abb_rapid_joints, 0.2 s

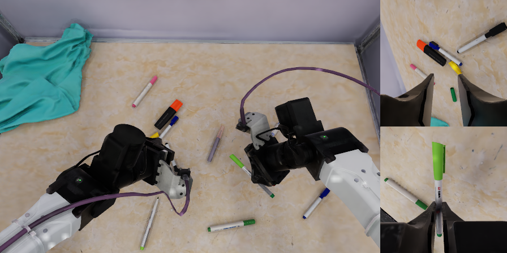R joints 15 95 69 -51 -24 -23, 287 -172 90, 7 45 -89, 65 -70 -31, 9. L joints -34 90 57 -15 11 74, 347 66 116, 44 -53 -72, -77 20 -61, 32. Camera 163 -17 747, 36 1 -93, 1 -100 -1
T_ROB_R: MoveAbsJ [14.6,95.3,68.8,-51.1,-23.9,-22.7], vmax, fine, tool0;
T_ROB_R: g_MoveTo 9.2;
T_ROB_L: MoveAbsJ [-34.4,89.5,57.3,-14.6,10.6,73.8], vmax, fine, tool0;
T_ROB_L: g_MoveTo 31.6;

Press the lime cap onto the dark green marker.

T_ROB_R: MoveAbsJ [10.8,91.4,65.9,-46.3,-19.9,-17.7], vmax, fine, tool0;
T_ROB_R: g_MoveTo 0.0;
T_ROB_L: MoveAbsJ [-28.2,96.5,66.7,-29.9,16.9,74.7], vmax, fine, tool0;
T_ROB_L: g_MoveTo 31.9;
